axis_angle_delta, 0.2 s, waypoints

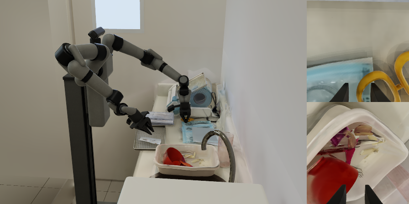R 324 -340 155, 64 11 -76, 52 67 53, 16. L 499 132 18, 9 10 -99, 2 99 10, 18. Camera 463 -1760 829, -8 94 -34, 100 9 0

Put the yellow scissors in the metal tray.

right position: 0.0 0.0 0.0; rotation: 0.06 -0.86 -0.51 0.1; gripper: 1.6
left position: 0.0 0.0 -0.2; rotation: 0.16 -0.60 0.78 0.1; gripper: 1.8
